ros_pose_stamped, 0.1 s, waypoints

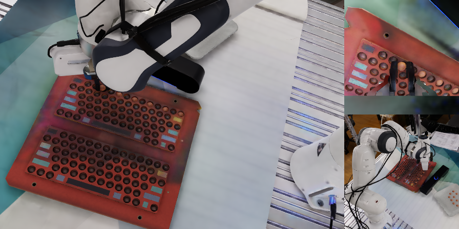R 573 5 36, 0 0 -100, -85 -53 0, 14. Camera 385 415 733, 1 -50 -87, -93 -31 18
pose: {position: {x: 0.5732, y: 0.0051, z: 0.0363}, orientation: {x: -0.876, y: 0.483, z: -0.001, w: 0.001}}
gripper: {position: 0.0144}

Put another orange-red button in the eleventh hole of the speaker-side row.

pose: {position: {x: 0.5694, y: 0.0046, z: 0.0379}, orientation: {x: -0.877, y: 0.481, z: 0.001, w: -0.001}}
gripper: {position: 0.0092}
